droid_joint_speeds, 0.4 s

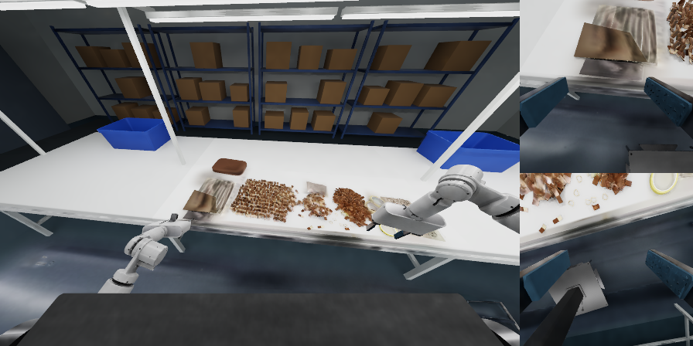R joints -33 21 36 -110 72 92 56, 381 -522 247, 18 -6 -98, -35 -94 -1, 94. L joints -82 -87 110 -115 17 63 -21, 509 416 129, 73 2 -69, 0 -100 -3, 94. Torso joints 297. Base. Camera 59 1 830, 78 0 -63, 0 -100 0

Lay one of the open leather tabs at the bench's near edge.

[0.00, 0.00, 0.00, 0.00, 0.00, 0.00, 0.00, 0.00, 0.00, 0.00, 0.00, 0.00, 0.00, 0.00, 0.00, 0.00, 0.000, 0.046, 0.020, 0.029]
